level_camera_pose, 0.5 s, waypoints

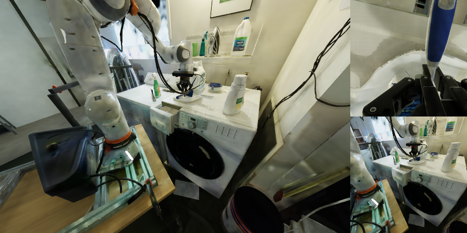R 55 303 752, -6 99 -13, -90 0 43, 13. Camera 446, -3 56 83, 100 6 0
R514576438494599487410500543013

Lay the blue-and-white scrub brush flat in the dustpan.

R514577439496599488410501544000
